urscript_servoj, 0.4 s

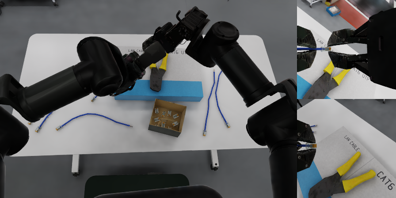R joints -68 -22 59 -58 -157 22 -65, 621 -26 190, 23 46 -86, -58 -64 -50, 12. L joints -67 24 -69 -99 65 69 37, 591 5 188, 72 -18 -67, -61 -62 -50, 4. Camera 131 20 862, 40 -7 -92, -2 -100 6
servoj([-1.1854, -0.3800, 1.0216, -1.0188, -2.7402, 0.3886, -1.1388]) # right
rq_move(223) # right
servoj([-1.1647, 0.4239, -1.1957, -1.7363, 1.1393, 1.2039, 0.6481]) # left
rq_move(243) # left

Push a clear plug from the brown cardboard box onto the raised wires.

servoj([-1.1848, -0.3752, 1.0231, -1.0058, -2.7491, 0.4057, -1.1381]) # right
rq_move(182) # right
servoj([-1.1625, 0.4259, -1.1959, -1.7364, 1.1348, 1.2019, 0.6495]) # left
rq_move(255) # left
